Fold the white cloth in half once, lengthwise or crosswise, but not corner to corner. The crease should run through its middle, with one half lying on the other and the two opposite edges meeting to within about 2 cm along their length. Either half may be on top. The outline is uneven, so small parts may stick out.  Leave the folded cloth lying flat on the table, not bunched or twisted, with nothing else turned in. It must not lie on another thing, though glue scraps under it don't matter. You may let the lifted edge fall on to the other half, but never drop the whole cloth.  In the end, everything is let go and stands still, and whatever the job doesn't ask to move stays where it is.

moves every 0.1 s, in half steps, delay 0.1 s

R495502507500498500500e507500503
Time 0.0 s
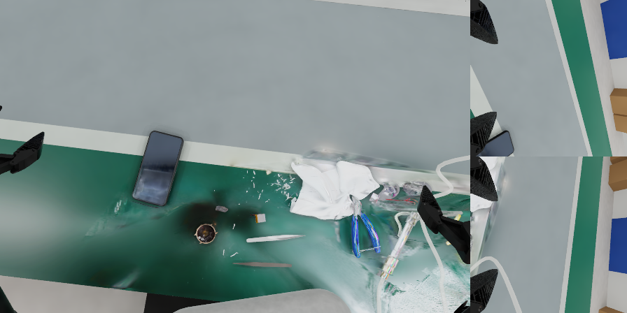C579 R599701279491561579599500511093e570689166 L403699307539560570586503449093e415688195

R477504526500490500500e522500509
R453510549500480500500e543498520
R433518566500474498500e563494527
R417530569498468498500e576488535
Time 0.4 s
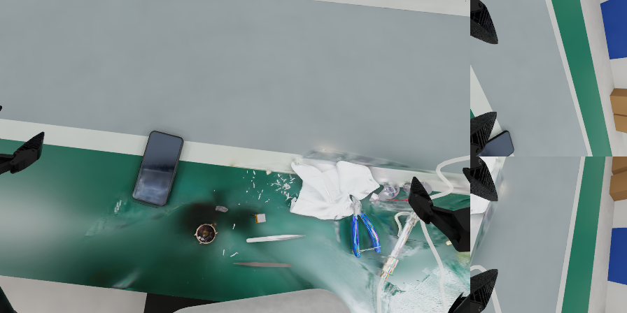C579 R591703288483561577598500522093e577687169 L403699307539560570586503449093e415688195

R408542560492464497500e587480542
R414558545487466494500e594472547
R425572527482470490500e594462547
R444588504476474489500e592454547
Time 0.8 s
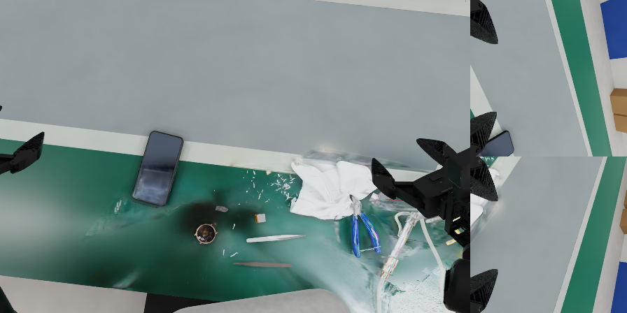C579 R574715298468568566590500544093e594682177 L403699307539560570586503449093e415688195

R471592484474480488500e585448542
R500592470474486486500e576444535
R523586462475492483500e565444529
R535572463478498485500e552450525
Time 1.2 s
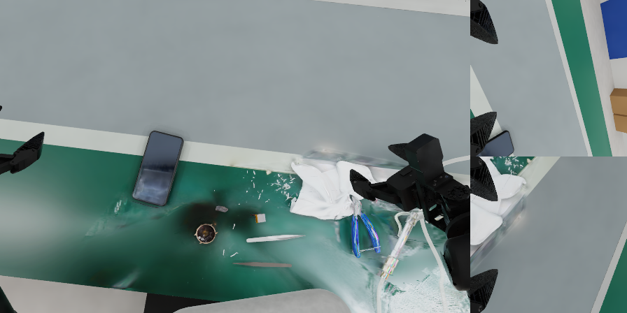C579 R572733293469581549585500553093e609672184 L403699307539560570586503449093e415688195

R536552466482500488500e537462517
R525530480489500492500e522476509
R511512492e509490505
R502504498
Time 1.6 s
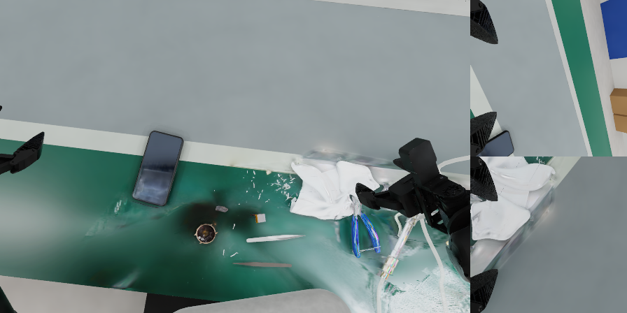C579 R577740288474587542585500553093e615666187 L403699307539560570586503449093e415688195

hold
hold
hold
R503502495500500500460
R505504493500500500460
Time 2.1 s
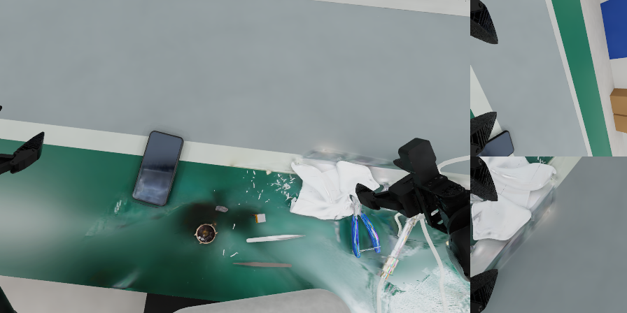C579 R577740288474587542585500553088e616666187 L403699307539560570586503449093e415688195

R507506493500500500460
R506502497500500500460
R507504495500500500470
R505504495502500500481
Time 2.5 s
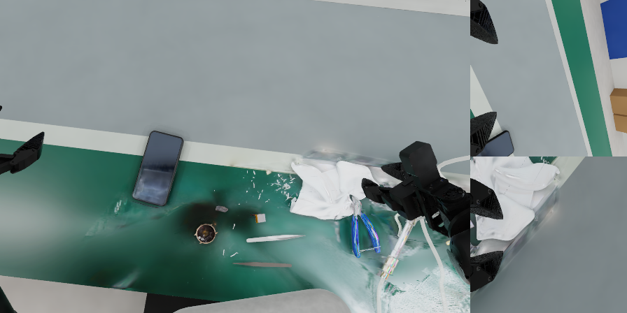C579 R578741287473587542585500553035e616665185 L403699307539560570586503449093e415688195

R507506493500502500492
R505504495
R506502497
R505506495
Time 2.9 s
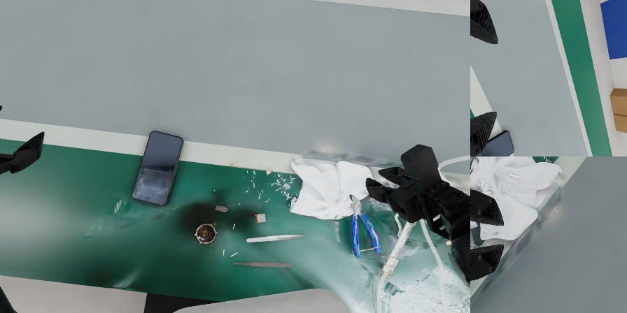C579 R578742285474587542585500553028e616665184 L403699307539560570586503449093e415688195

R507508495
R506504497
R504504499
R504506499
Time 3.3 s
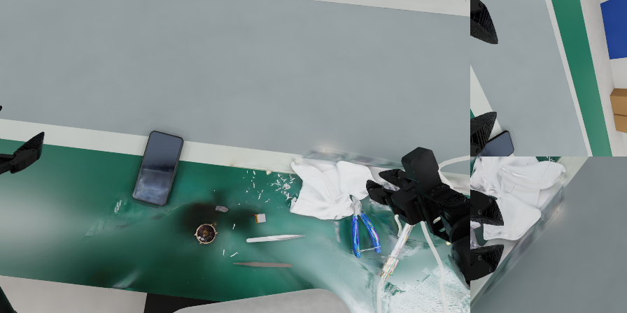C579 R579743285474587542585500552028e616665183 L403699307539560570586503449093e415688195

R504510497
R501512496
R499512496
R500512498
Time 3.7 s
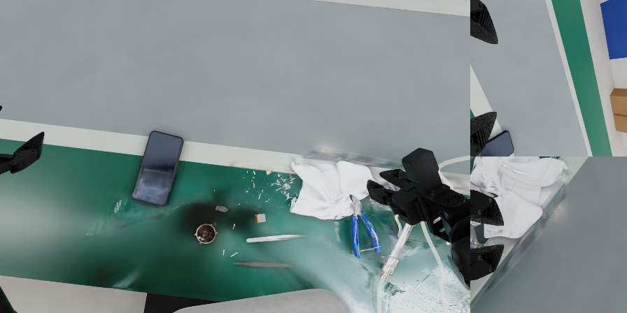C579 R580745285474587543585500552028e616665183 L403699307539560570586503449093e415688195

R498510498
R498508498
R498508500
R498508500
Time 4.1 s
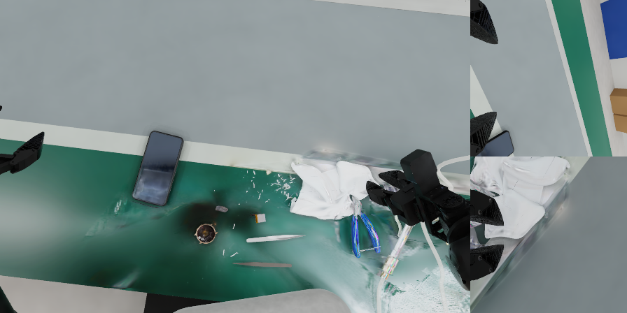C579 R580747285474587543585500552028e616665183 L403699307539560570586503449093e415688195

R498508498
R500500500
hold
hold
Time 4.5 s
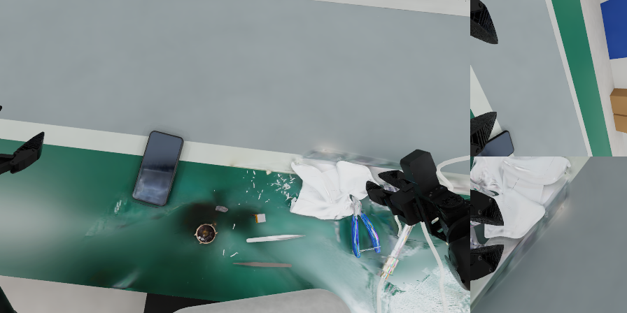C579 R580747285474587543585500552028e616665183 L403699307539560570586503449093e415688195

hold
R500498498500500500473
R500496498500500500473
R504498501500500498482
R502500500500500500492
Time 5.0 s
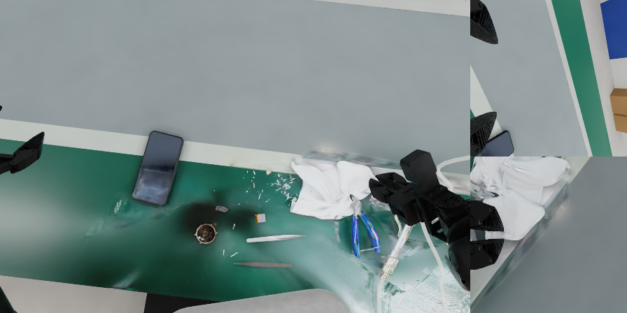C579 R580747285474587542585500553009e616665183 L403699307539560570586503449093e415688195

R500500500500500500492
R502500500500500500492
hold
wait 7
R500494500495502495493
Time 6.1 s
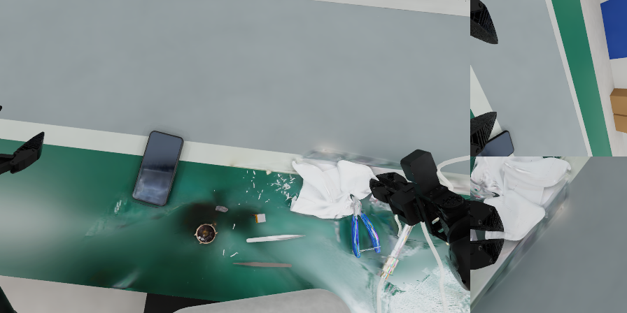C579 R580747285474587543585500553009e616666184 L403699307539560570586503449093e415688195

R500488500488502490493
R488474504484502484493
R483464509481504481493
R472456516481506481493
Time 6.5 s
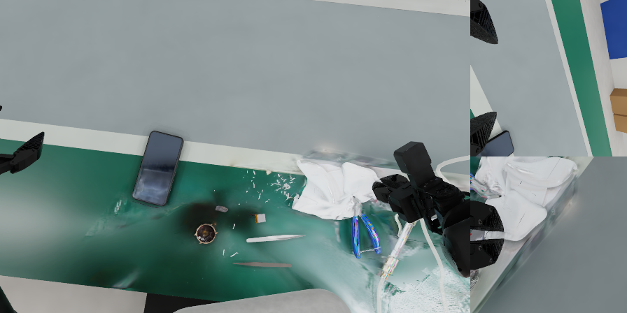C579 R580743283487595530587496549009e614667196 L403699307539560570586503449093e415688195

R472454516481510481493
R481452511478516475493e506442637
R482442505474520472493e500434639
R470428504473528470493e496422638
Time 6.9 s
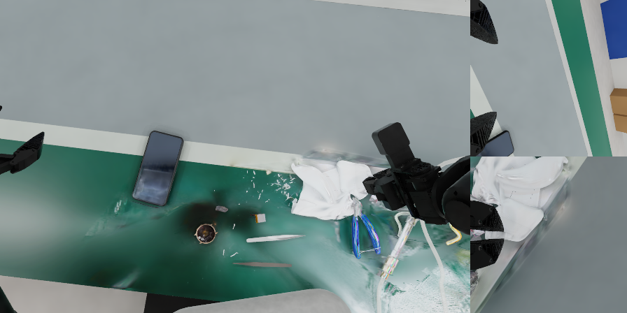C579 R575740284496597523589493545009e613664210 L403699307539560570586503449093e415688195

R466418505473534466493e492416637
R461414498472542462493e485414630
R460418490472546458493e485388632
R455436482476542459493e478378627
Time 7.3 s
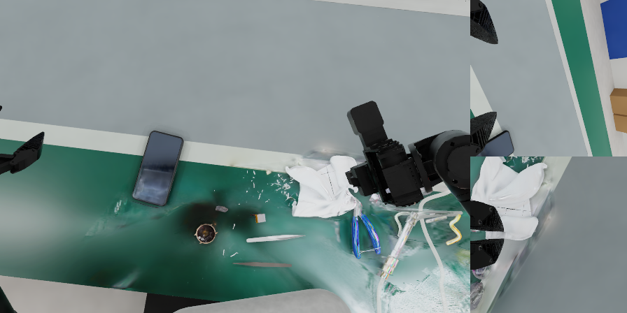C579 R563729286508599514595488529009e611653227 L403699307539560570586503449093e415688195

R455456480484534460493e465378616
R476476485492518473493e473412575
R469496492501510480493
R451508497505520481493
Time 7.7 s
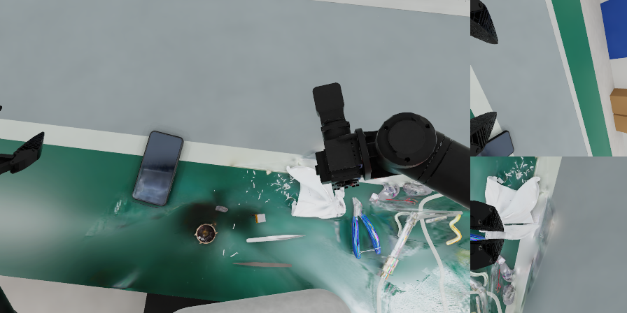C579 R556724285529596504595471510009e606638244 L403699307539560570586503449093e415688195

R452508489501510490493
R465516495504510489493
R457528498510520486493e438482545
R460524492506510489493e443478541
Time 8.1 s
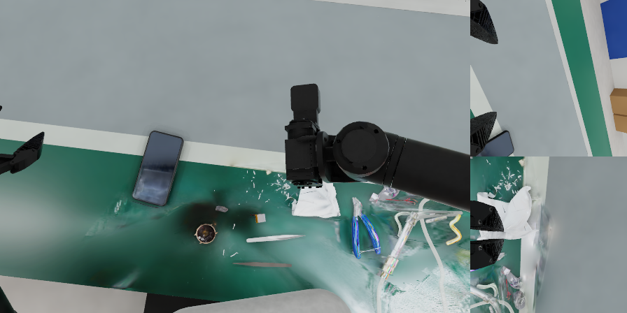C579 R545728284536593504593464496009e596635252 L403699307539560570586503449093e415688195

R477522493506506487493
R481526497508510485493
R475530492506508487493e441500527
R483524494504504489493
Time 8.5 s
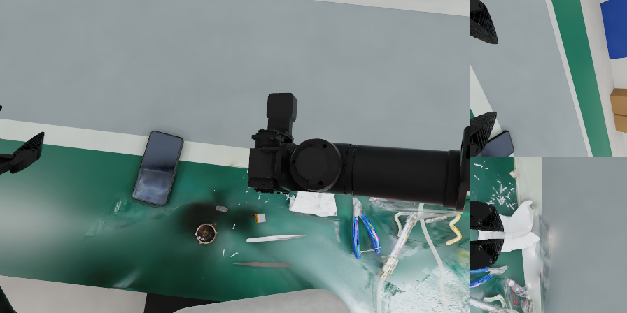C579 R540733283544590506589457488009e585634258 L403699307539560570586503449093e415688195

R492518499503502492493
R495516497501500494493e464484515
R495516497e464474517
R500508502501498494493
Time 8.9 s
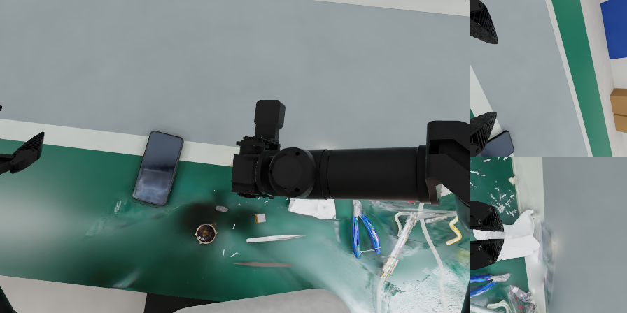C579 R537736283547588507588454487009e578633261 L403699307539560570586503449093e415688195

R502508502
R498510498499498496493
R497512496e475490508
R499512496497500496493e475488508
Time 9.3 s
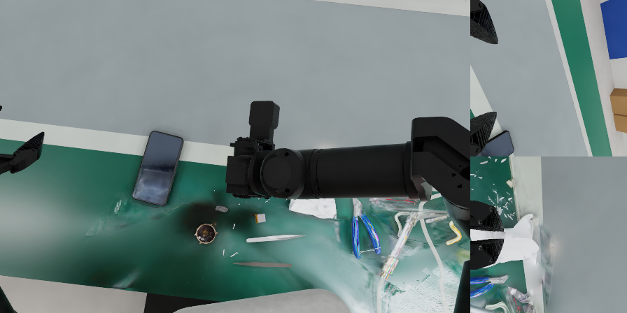C579 R536738283549587507587452487009e574632262 L403699307539560570586503449093e415688195

R508504501
R508502499
R506502497
R506502497
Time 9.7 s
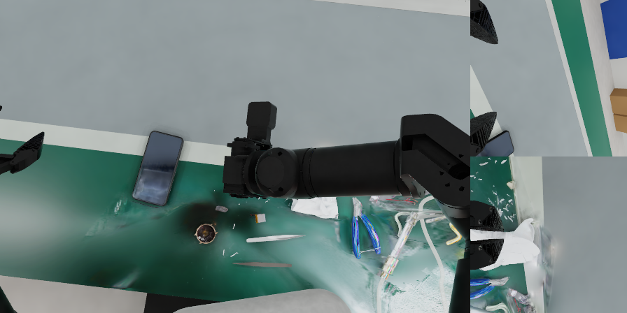C579 R536738283550587507586452487009e572631263 L403699307539560570586503449093e415688195

R504502497
R504500497
hold
hold
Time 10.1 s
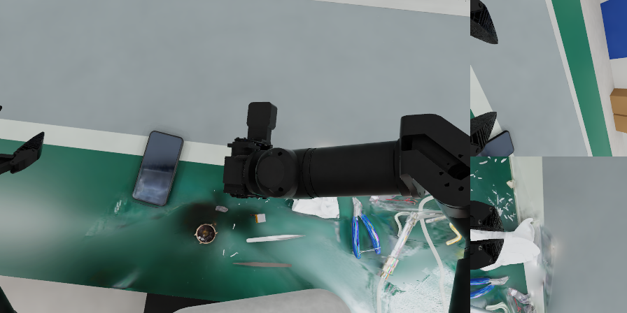C579 R537738283550586507586451487009e572631263 L403699307539560570586503449093e415688195

hold
hold
hold
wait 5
R500500502500500500533
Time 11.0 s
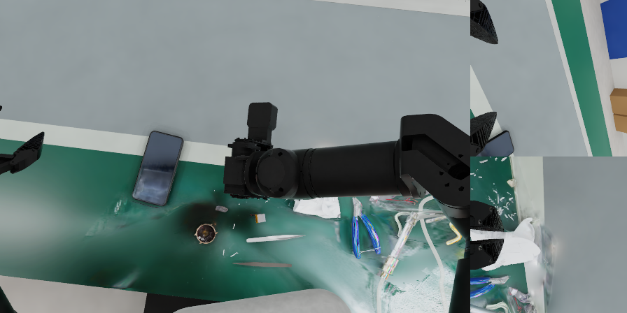C579 R537738283550586506586451487009e572631263 L403699307539560570586503449093e415688195

R500498502500500500533
R492490501501500504527
R484482500501500510511
R474462502501500518540
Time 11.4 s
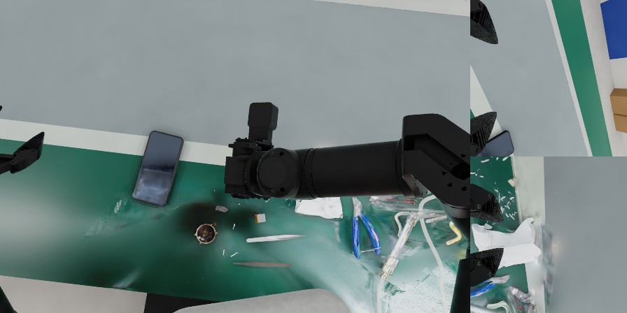C579 R536737282548588506587453487040e575629263 L403699307539560570586503449093e415688195

R470444502499500522540
R477432505502500524540
R482432505501498522526
R491432505501498520515
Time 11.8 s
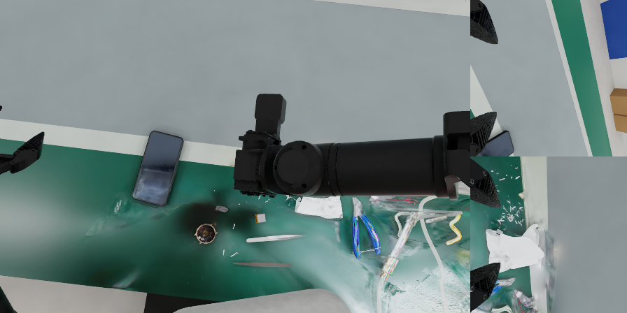C579 R532724282533594506594468488089e584622260 L403699307539560570586503449093e415688195

R493430505501500518507
R495456505501500510500
R493482505
R496498501
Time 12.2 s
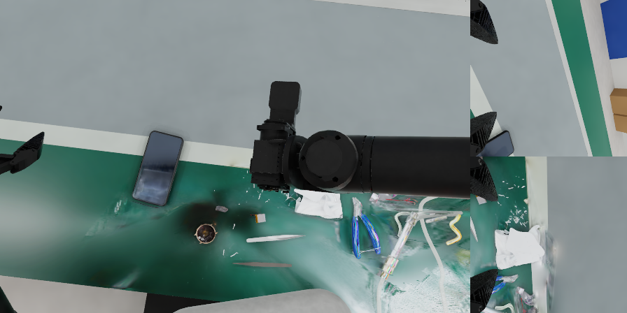C579 R532717282527596506596474487093e590617258 L403699307539560570586503449093e415688195

R496498503
R496498503
R496498503
R496498503
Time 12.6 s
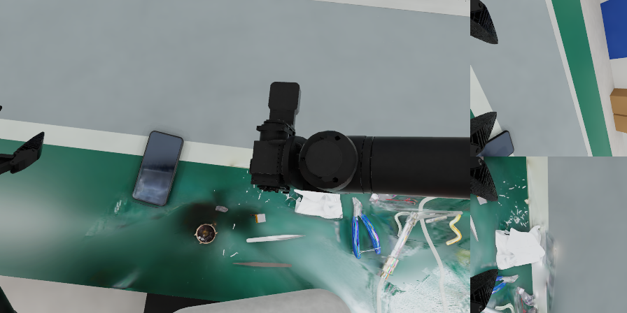C579 R532717282527596506596474488093e590617258 L403699307539560570586503449093e415688195

hold
hold
hold
hold
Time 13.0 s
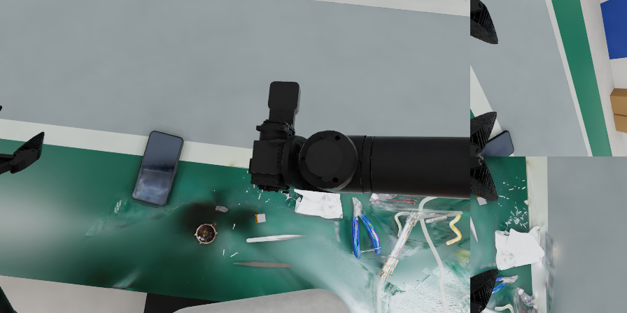C579 R531717282527596506596474488093e589617258 L403699307539560570586503449093e415688195

hold
hold
hold
hold
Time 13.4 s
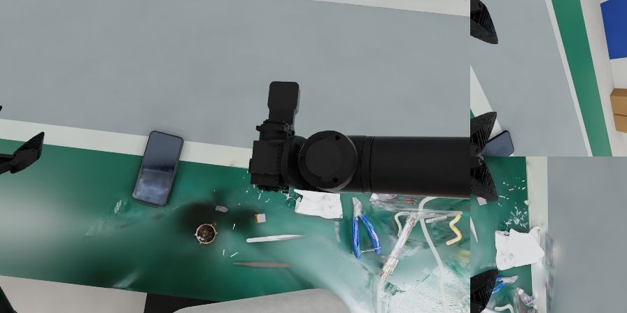C579 R531717282527596506596474488093e589617258 L403699307539560570586503449093e415688195

done
